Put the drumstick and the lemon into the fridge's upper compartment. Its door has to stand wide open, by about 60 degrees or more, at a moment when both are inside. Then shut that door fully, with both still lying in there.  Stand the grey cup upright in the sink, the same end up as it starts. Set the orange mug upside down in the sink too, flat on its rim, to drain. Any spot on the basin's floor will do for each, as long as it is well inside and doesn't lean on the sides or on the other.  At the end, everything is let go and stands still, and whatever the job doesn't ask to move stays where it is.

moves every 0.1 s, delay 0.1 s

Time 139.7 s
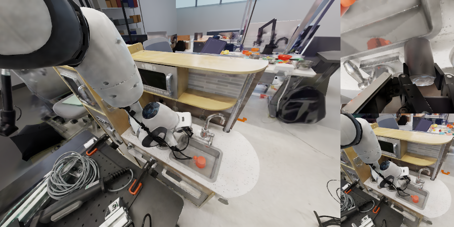C543 R522631350546582534440500580038e451495292

R493477488
R494478491
R495479494
R496480495
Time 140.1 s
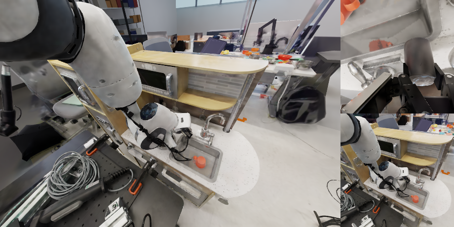C543 R520630348545583534440500580038e451493291

R497480496
R498481497
R497484496
R497489496
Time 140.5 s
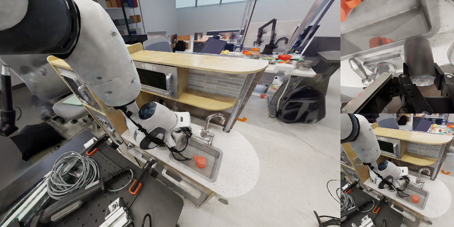C543 R520627348546582535440500580038e451491291

R497495496
R498499498
R500502499
R501503501
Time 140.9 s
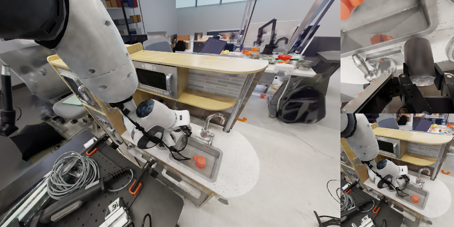C543 R519625346546582534440500580038e450488290

R502503501
R502502502
R502502502
R502502502
R502502502
R502502502
R502502502
R502503501e500503501
R503503500499500500490e501502500
R505504496497499500490e501502500
R507505493495498500490e502500498
